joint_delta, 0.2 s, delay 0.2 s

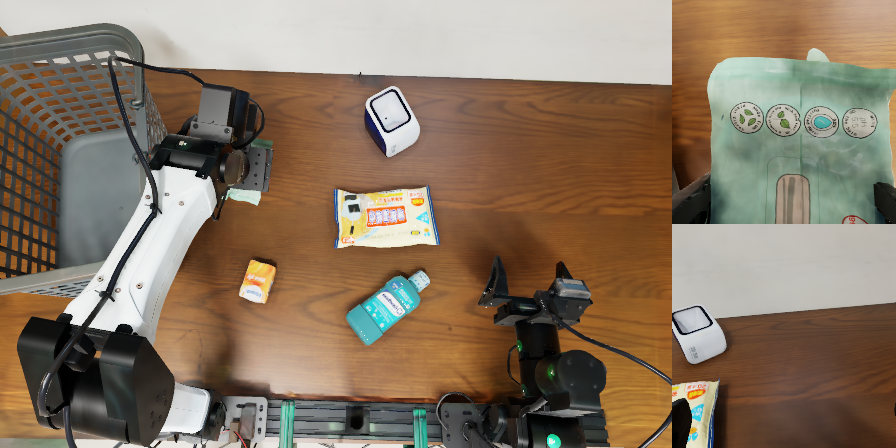R joints -5 1 0 -4 -1 3, 243 -265 188, 99 -6 -9, -6 -100 -3, 97. L joints -9 96 79 -46 -6 -3, 406 206 185, 46 5 -89, -7 -99 -9, 67. Camera 69 44 819, 35 0 -94, 3 -100 1

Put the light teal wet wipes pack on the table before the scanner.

L504493357643488535495
